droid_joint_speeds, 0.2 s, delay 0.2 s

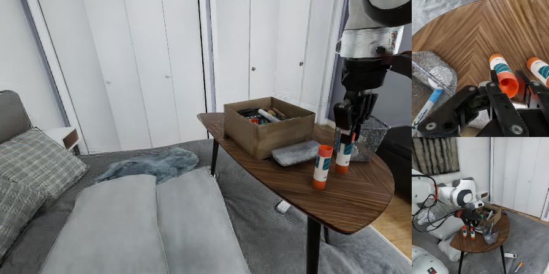R joints 4 -35 3 -151 0 117 -9, 356 35 113, -2 -2 -100, -29 96 -2, 27. Camera 34 463 335, 87 -25 -42, -31 -95 -6

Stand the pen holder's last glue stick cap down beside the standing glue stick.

[0.00, 0.03, 0.00, -0.03, 0.01, 0.06, 0.00, 1.00]
